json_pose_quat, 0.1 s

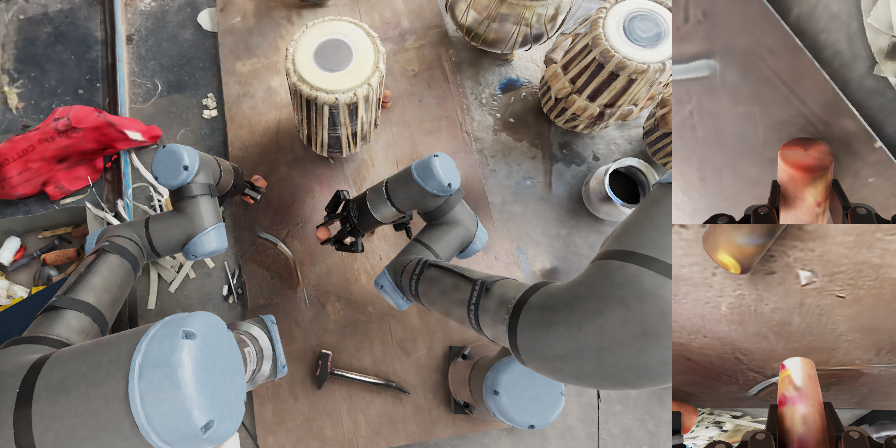R 291 43 88, -18 65 -74, -96 -28 0, 33. L 409 220 42, 23 -21 -95, 50 86 -7, 36. Camera 74 0 989, 26 2 -97, 3 -100 -1
{"right": {"position": [0.291, 0.043, 0.088], "rotation": [0.218, -0.745, 0.561, 0.288], "gripper": 0.033}, "left": {"position": [0.409, 0.220, 0.042], "rotation": [0.138, 0.250, 0.955, -0.074], "gripper": 0.036}}

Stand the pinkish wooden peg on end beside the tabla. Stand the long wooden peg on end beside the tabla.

{"right": {"position": [0.377, -0.010, 0.105], "rotation": [0.259, -0.665, 0.652, 0.257], "gripper": 0.000}, "left": {"position": [0.451, 0.209, 0.055], "rotation": [0.027, 0.111, 0.982, -0.148], "gripper": 0.000}}
